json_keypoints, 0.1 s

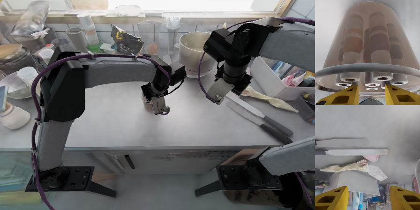R 270 -281 202, 33 -39 -86, 77 64 0, 41. L 335 19 90, 50 21 -84, -37 93 0, 23. Camera -87 -1 546, 62 -1 -79, -1 -100 1
{"right": {"points": [230.3, -233.7, 305.5, 246.3, -300.0, 202.2, 293.0, -261.1, 202.3]}, "left": {"points": [274.9, -6.0, 190.8, 327.4, 38.8, 90.3, 343.6, -1.3, 90.2]}}

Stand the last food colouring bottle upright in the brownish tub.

{"right": {"points": [230.2, -233.6, 305.6, 246.1, -299.9, 202.2, 293.2, -260.7, 202.5]}, "left": {"points": [274.4, -4.8, 223.5, 327.0, 39.5, 123.0, 342.7, 0.7, 122.8]}}
